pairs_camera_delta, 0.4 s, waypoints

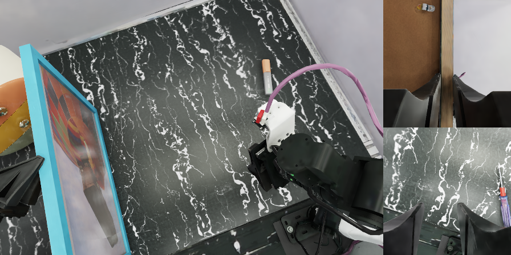R 145 69 568, -44 -22 87, 80 -54 27, 43. L -253 58 430, 36 -89 28, -2 -31 -95, 15. Camera 757, 0 -29 -96

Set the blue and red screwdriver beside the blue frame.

R: position x=+154 y=-12 z=+85 rotation rx=-4.1 ry=+12.1 rz=-22.4 grip=+1 | L: position x=+0 y=+0 z=+0 rotation rx=+0.1 ry=-0.1 rz=+0.0 grip=-15
